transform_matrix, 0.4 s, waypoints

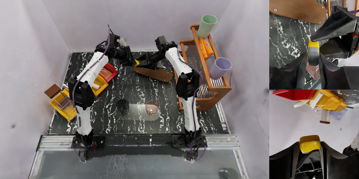R 444 -6 211, -2 79 -61, -98 -14 -15, 41. L 437 23 229, 37 -66 -65, -13 -73 67, 20. Camera -176 2 947, 50 2 -86, 0 -100 -2
right matrix: 0.201 -0.979 -0.022 0.444 -0.599 -0.140 0.789 -0.006 -0.775 -0.145 -0.614 0.211; gripper: 0.041
left matrix: 0.920 -0.131 0.369 0.437 0.163 -0.730 -0.664 0.023 0.356 0.671 -0.650 0.229; gripper: 0.020

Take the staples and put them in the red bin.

right matrix: 0.193 -0.981 -0.027 0.442 -0.592 -0.138 0.794 -0.005 -0.782 -0.137 -0.607 0.212; gripper: 0.060
left matrix: 0.918 -0.139 0.372 0.437 0.161 -0.726 -0.668 0.023 0.363 0.673 -0.644 0.231; gripper: 0.000
